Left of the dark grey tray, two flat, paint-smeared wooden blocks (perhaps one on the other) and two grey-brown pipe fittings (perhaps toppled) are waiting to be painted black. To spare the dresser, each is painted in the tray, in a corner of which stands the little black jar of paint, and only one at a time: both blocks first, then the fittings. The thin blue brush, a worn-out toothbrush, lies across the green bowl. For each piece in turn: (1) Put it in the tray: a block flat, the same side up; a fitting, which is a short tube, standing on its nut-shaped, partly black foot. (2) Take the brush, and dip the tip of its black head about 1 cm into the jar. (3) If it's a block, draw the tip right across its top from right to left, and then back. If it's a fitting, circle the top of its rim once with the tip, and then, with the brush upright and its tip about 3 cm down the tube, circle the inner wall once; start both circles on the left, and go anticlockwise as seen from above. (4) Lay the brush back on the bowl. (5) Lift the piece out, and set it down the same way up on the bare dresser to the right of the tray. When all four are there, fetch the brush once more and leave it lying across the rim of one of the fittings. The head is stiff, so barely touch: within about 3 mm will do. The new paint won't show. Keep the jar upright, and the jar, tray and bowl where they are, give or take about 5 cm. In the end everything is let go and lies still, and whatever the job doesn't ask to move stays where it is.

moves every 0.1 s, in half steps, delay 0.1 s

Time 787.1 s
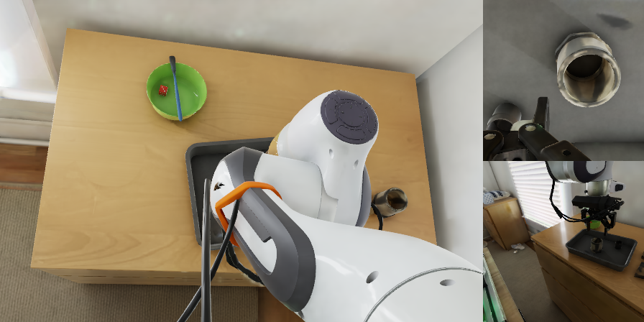C568 R553691304499600503401500485078e534551214

R514500491496500500500
R512500493496498500500
R506498496
R502498504
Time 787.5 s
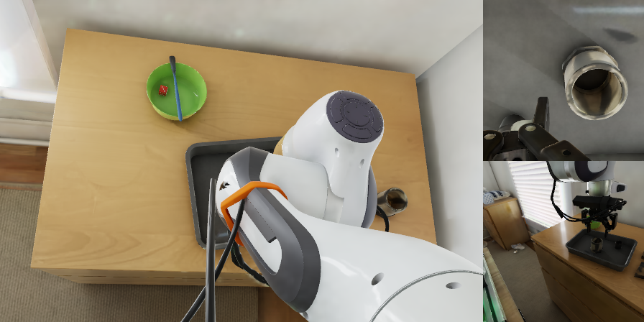C568 R555691301500600500401500485078e534551214

hold
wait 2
R500520504
R498536504
R498544506
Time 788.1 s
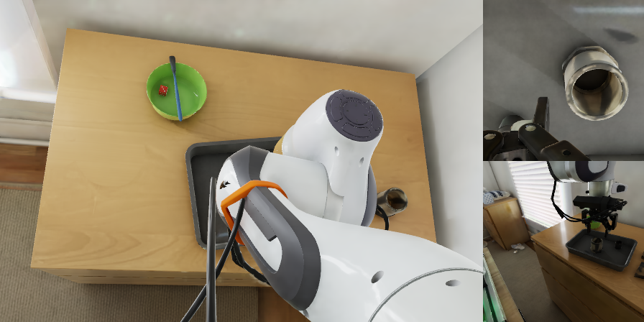C568 R555693302500600499401500484078e535552214

R502524506
R504514504
R502516502
R502522502
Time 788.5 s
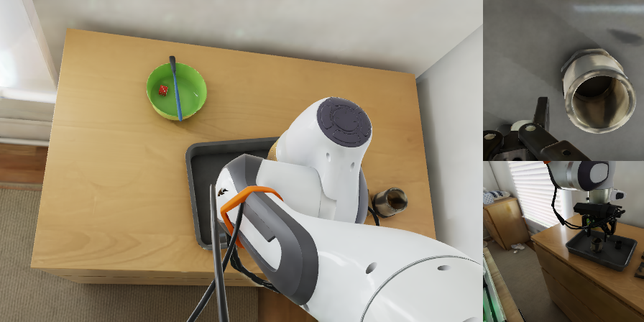C568 R555698302500600499401500484078e537555217

R502520504
R504516504
R502516502
R502516504
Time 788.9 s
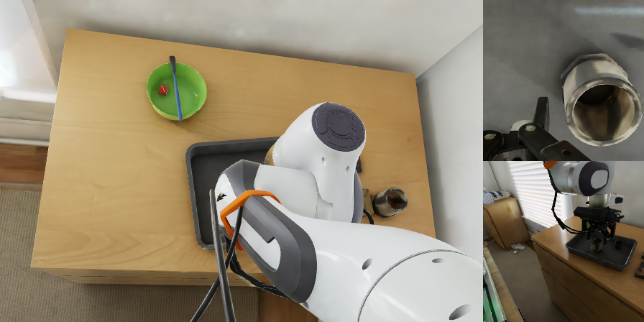C568 R555702302500600499401500484078e538557219

R502510504
R502504504500500498460
R502502502500500498460
R502502500500500500460
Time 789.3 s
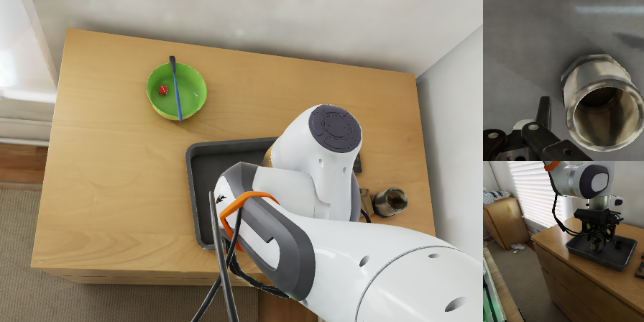C568 R555703302500600499401500484070e539558219

R502502500500500500460
R502502500500500500460
R500502500500500500460
R500502500500500500460
